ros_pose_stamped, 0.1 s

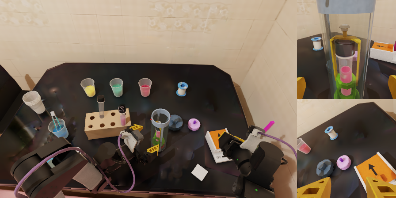R 280 -298 193, 92 6 -38, -11 -90 -41, 36. L 291 -7 132, 66 -75 -2, -75 -66 0, 93. Camera -61 -31 788, 64 4 -77, 7 -100 0
right_pose: {position: {x: 0.2796, y: -0.2976, z: 0.1929}, orientation: {x: -0.813, y: 0.165, z: -0.539, w: 0.145}}
right_gripper: {position: 0.0362}
left_pose: {position: {x: 0.2911, y: -0.0073, z: 0.1325}, orientation: {x: 0.652, y: -0.292, z: 0.638, w: 0.289}}
left_gripper: {position: 0.0929}

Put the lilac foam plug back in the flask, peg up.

right_pose: {position: {x: 0.3069, y: -0.2794, z: 0.1900}, orientation: {x: -0.841, y: 0.149, z: -0.503, w: 0.132}}
left_pose: {position: {x: 0.2912, y: -0.0073, z: 0.1321}, orientation: {x: 0.652, y: -0.292, z: 0.638, w: 0.288}}
